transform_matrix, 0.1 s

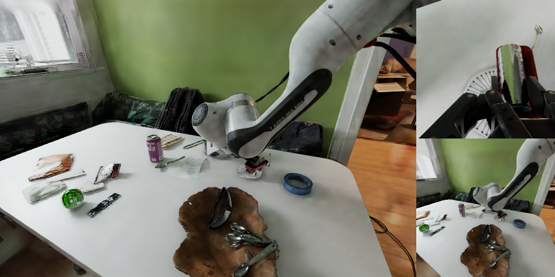R 650 61 62, -6 -70 -71, -100 8 0, 39. Camera 292 581 459, 70 -57 -43, -65 -76 -4
matrix: -0.056 -0.997 -0.058 0.650 -0.706 0.081 -0.703 0.061 0.706 0.002 -0.708 0.062; gripper: 0.039

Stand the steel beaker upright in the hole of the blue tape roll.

matrix: -0.054 -0.997 -0.060 0.649 -0.704 0.081 -0.706 0.060 0.708 0.004 -0.706 0.077; gripper: 0.048
